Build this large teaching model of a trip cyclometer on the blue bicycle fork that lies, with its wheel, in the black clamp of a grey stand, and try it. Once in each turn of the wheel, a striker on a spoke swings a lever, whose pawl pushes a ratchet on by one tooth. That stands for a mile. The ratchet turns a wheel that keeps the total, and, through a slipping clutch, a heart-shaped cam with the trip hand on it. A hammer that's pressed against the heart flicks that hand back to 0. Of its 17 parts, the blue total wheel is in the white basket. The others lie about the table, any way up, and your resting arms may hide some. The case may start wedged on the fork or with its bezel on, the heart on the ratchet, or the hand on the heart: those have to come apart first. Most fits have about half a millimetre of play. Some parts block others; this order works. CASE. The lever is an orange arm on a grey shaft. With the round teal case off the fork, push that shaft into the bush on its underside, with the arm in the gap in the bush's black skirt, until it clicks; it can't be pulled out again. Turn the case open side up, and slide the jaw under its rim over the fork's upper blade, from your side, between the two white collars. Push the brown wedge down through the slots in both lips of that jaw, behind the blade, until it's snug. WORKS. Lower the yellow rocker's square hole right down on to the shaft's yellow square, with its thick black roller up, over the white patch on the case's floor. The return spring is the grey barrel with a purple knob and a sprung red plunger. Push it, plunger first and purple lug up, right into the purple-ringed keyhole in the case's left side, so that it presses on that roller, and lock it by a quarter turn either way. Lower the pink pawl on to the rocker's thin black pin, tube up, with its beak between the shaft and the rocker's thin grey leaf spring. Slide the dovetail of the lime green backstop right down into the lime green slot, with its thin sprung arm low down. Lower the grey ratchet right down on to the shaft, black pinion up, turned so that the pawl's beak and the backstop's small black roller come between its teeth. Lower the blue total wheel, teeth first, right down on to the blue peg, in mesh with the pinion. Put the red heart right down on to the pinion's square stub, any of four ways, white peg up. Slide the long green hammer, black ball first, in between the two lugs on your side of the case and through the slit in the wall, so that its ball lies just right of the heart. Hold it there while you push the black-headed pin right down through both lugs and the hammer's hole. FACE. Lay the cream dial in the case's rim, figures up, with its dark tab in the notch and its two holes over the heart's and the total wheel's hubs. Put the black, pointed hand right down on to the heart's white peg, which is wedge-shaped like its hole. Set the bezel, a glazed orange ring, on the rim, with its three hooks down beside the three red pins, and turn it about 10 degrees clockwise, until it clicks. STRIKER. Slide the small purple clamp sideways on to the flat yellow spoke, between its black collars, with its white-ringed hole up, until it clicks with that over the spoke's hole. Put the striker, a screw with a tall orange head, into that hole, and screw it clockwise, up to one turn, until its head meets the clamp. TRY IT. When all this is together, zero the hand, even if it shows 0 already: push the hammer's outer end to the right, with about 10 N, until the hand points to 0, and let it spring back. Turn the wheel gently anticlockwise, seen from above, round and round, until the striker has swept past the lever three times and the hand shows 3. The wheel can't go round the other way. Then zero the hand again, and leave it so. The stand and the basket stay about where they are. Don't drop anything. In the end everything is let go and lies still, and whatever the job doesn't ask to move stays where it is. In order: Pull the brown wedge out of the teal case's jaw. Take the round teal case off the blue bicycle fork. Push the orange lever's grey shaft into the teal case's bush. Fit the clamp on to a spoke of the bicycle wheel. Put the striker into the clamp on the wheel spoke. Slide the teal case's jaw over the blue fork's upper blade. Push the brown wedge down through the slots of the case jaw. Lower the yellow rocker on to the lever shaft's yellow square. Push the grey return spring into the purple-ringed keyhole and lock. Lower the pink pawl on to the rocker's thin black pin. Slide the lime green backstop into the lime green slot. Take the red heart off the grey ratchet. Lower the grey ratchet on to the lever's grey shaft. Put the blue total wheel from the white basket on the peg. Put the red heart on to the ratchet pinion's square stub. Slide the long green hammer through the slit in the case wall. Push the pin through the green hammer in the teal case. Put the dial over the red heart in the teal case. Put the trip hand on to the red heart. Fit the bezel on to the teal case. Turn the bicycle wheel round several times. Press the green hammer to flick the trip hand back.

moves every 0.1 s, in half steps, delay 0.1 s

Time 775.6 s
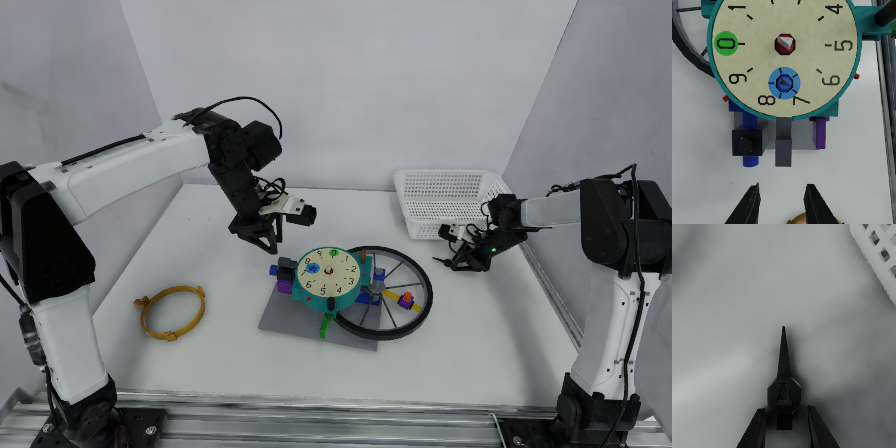C541 R584667398455587522544500590021 L473615366533594494480501402023

R500500500500498500486
R500500500500498500492
R500500500500500500492
R500498500500500500492
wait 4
R500470496 L514502508502488494500
R497440492 L527504514502476490500
